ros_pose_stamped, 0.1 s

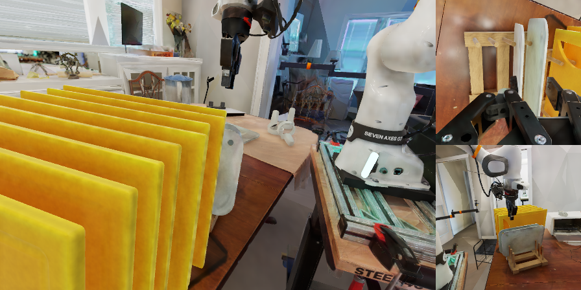R 399 113 344, -1 26 -97, -2 96 26, 38. Camera 258 657 420, 25 -88 -41, -95 -30 7
pose: {position: {x: 0.3987, y: 0.1125, z: 0.3436}, orientation: {x: 0.011, y: -0.991, z: -0.132, w: 0.006}}
gripper: {position: 0.0382}

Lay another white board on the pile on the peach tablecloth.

pose: {position: {x: 0.4245, y: 0.1159, z: 0.3345}, orientation: {x: 0.011, y: -0.991, z: -0.132, w: 0.004}}
gripper: {position: 0.0385}
